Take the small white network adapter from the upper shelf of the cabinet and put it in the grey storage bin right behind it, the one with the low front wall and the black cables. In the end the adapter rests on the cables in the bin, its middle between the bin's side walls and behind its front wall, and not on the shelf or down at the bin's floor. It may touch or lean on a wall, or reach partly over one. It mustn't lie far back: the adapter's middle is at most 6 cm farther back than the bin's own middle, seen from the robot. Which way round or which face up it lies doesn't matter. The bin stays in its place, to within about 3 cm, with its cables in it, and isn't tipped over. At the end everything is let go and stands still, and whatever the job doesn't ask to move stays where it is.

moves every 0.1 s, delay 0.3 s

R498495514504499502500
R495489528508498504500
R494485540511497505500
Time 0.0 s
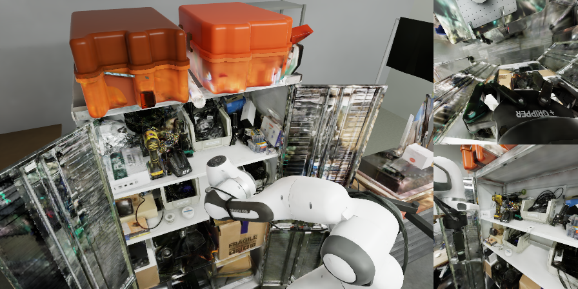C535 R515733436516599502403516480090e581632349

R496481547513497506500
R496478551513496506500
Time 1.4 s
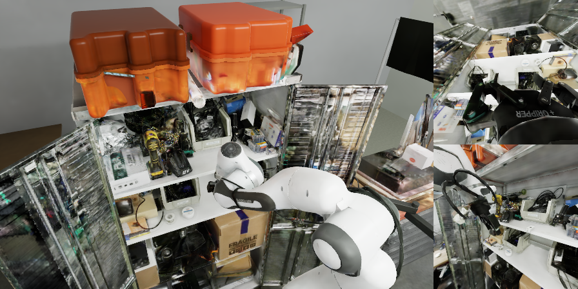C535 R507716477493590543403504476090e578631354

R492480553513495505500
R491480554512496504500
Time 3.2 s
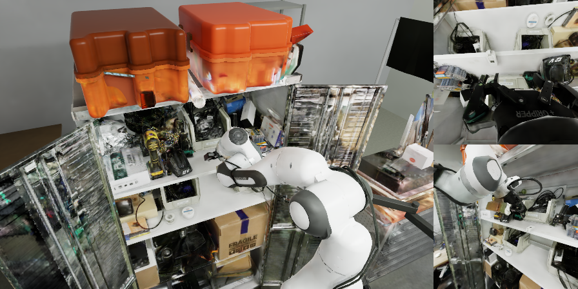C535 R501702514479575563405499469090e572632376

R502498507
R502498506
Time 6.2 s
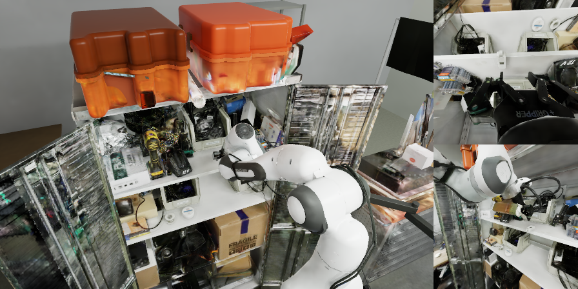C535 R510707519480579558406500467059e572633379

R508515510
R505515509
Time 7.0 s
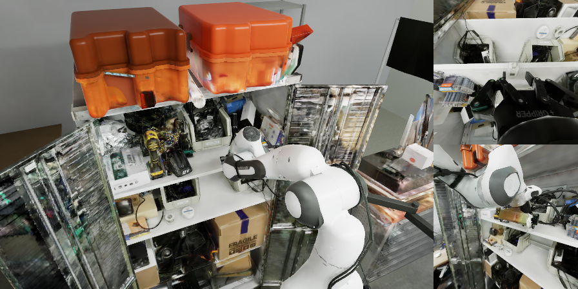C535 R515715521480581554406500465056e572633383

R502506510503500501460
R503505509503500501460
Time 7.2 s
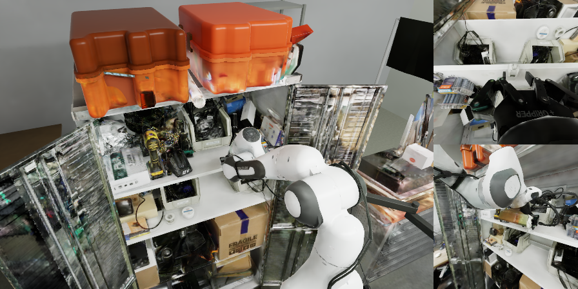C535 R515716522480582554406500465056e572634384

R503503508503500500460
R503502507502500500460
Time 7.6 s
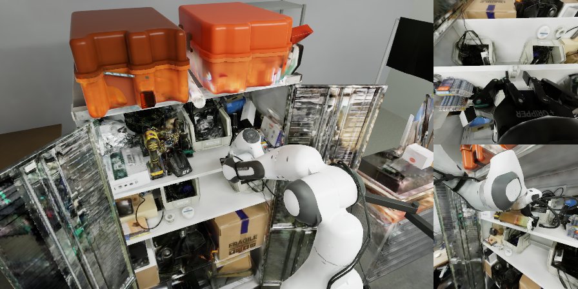C535 R515718523479581555406500465034e571634385

R503502506502500500474
R502502504502500500474
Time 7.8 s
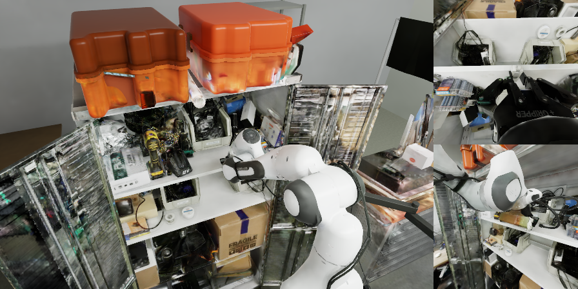C535 R515718523479581555406500465026e571634385

R501502502
hold
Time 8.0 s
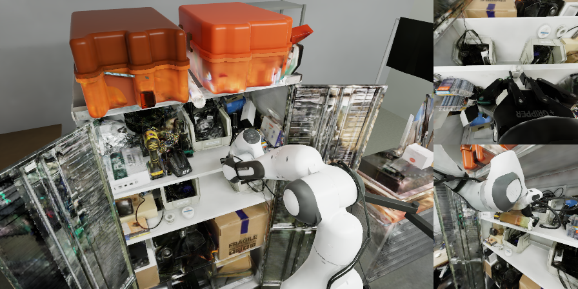C535 R515718524479580556406500465026e571634385

R501502499
R501502499
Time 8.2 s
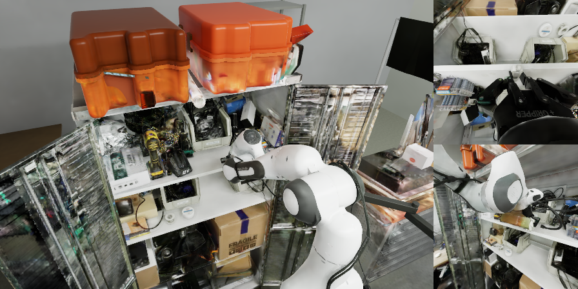C535 R515718524479580556406499465026e571634386

R501502499
R501502499
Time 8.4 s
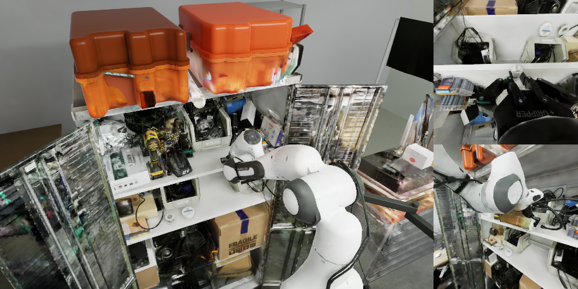C535 R515718524479580557406500465026e571634386

R501502499
R501502499
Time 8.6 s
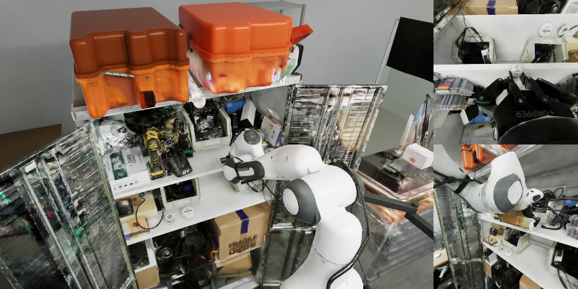C535 R515718524479580557406500465026e571634386

R501502499
R501502499
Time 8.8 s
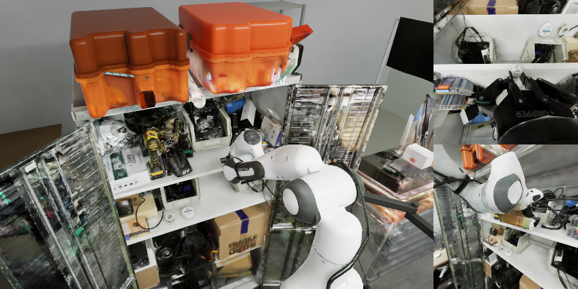C535 R515718524479580557406500465026e571634386

R501502499
R501502499
R501502499
R498487502503501501490
R495473504506501503490
R490451509511501505490
R485430513516501506490
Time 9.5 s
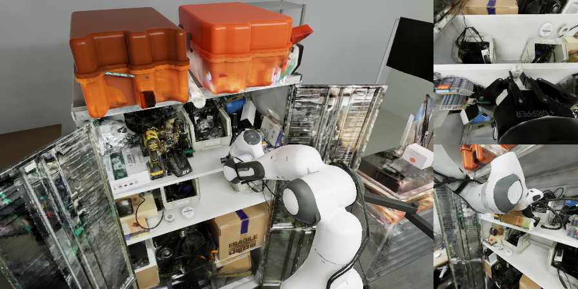C535 R515718525479580557406500465026e571634386

R478422523517501506490
R472421533516501506490
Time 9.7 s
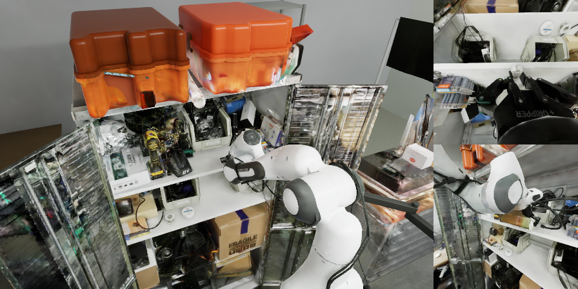C535 R515715526478577560406500465026e571634385

R468438541512501505490
R465456546509501504490
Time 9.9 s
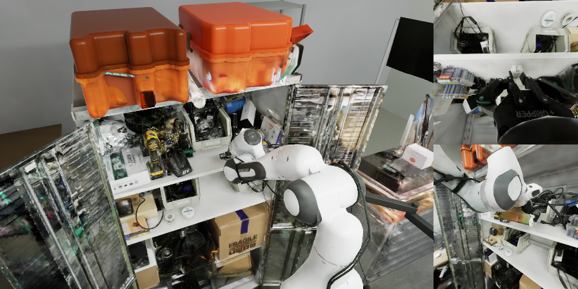C535 R513706528477571566406501466026e572634384

R463470550506500504490
R468481541504500503490
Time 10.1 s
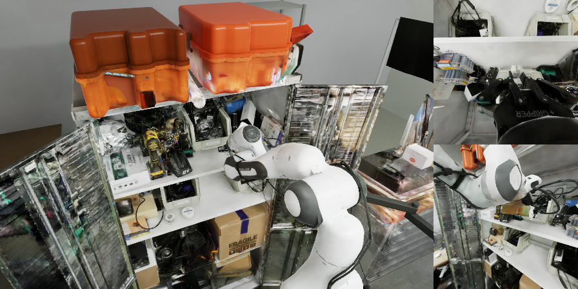C535 R510696532476566571406501467026e571634385

R468483543503500503490
R468483545503500502490
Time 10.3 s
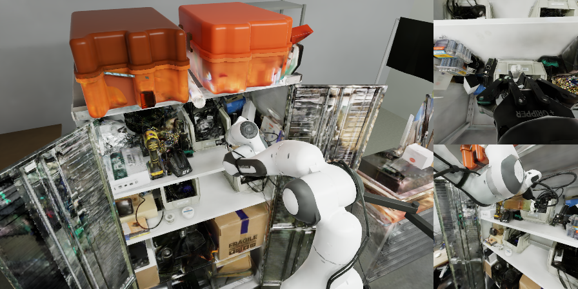C535 R507693537476564573406501467026e570635389

R467481547504500502490
R471482540503500502490
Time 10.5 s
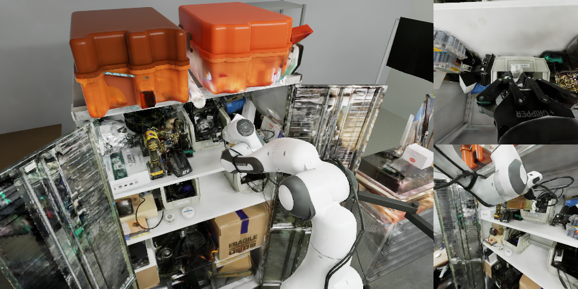C535 R504693542475563574406501467026e569637394

R475487537
R479490532
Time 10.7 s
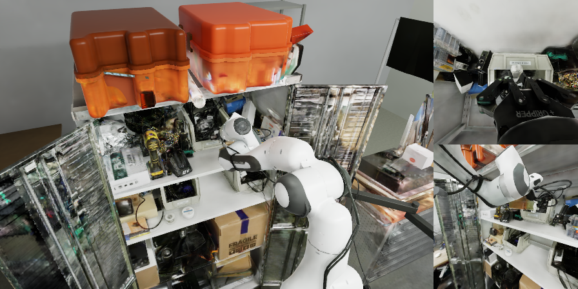C535 R500693548474561575406500467026e567640398

R481490529
R482489525
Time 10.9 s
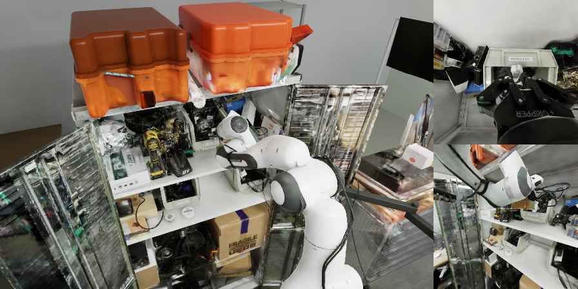C535 R498693552473560575406500467026e565642403

R483490522
R485490519
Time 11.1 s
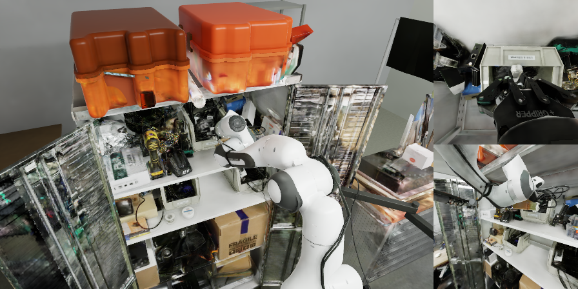C535 R496694556473560575406499467026e564644406

R486489517
R487490515502501500490
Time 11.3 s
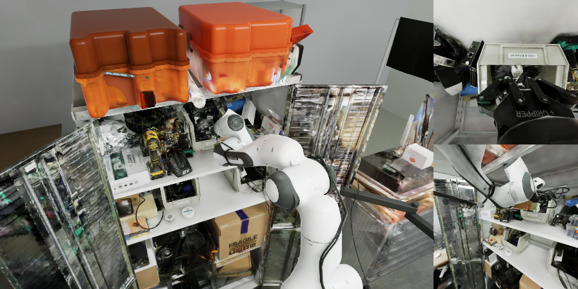C535 R495694558473560575406499467026e563646409

R487489514
R487487514
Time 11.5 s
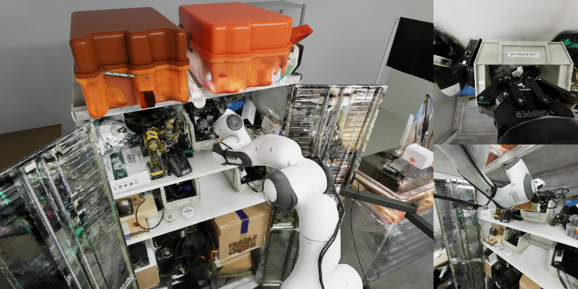C535 R494695560473560575406499467026e563648410

R488485511
R490483509
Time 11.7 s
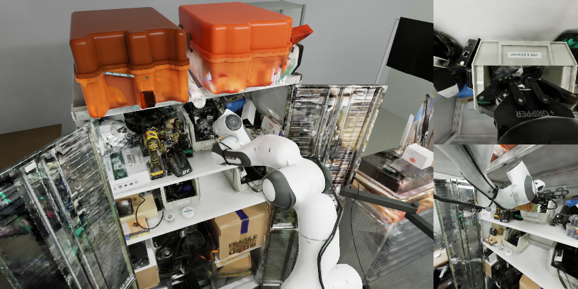C535 R493696562473560575406500467026e562649412

R491483507
R492483505
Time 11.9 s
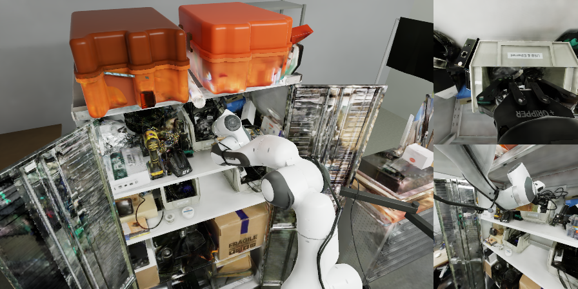C535 R493697563473560576406500467026e561650413

R492484505
R492484504
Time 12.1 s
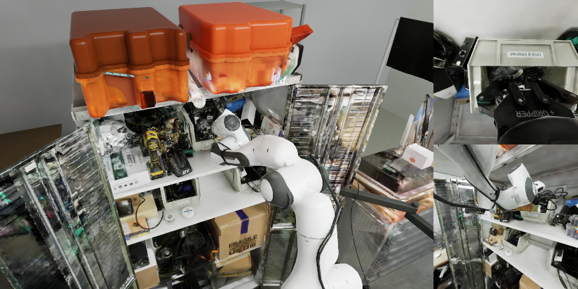C535 R492697563473560576406500467026e561650413

R493486504
R495490503
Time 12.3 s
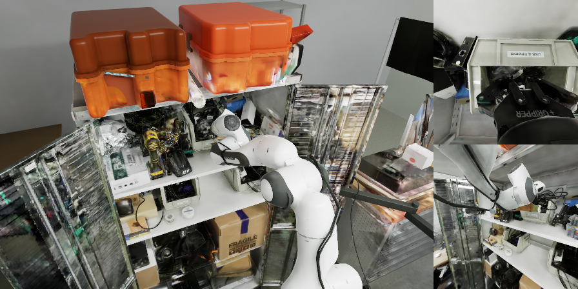C535 R492696563473559576406500467026e561650413

R498495502
hold
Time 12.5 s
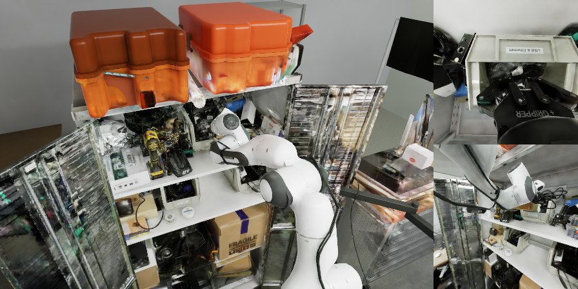C535 R491694564473559576406500467026e560651413

R502502501
R502502500
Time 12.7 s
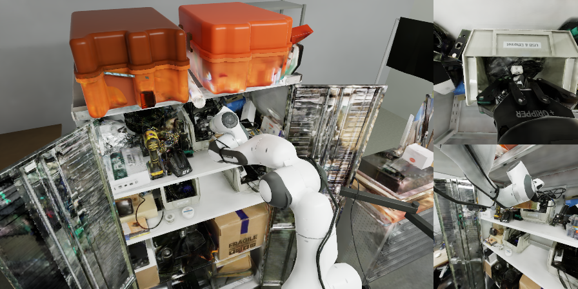C535 R490692564474558577405500467026e560651413

hold
hold
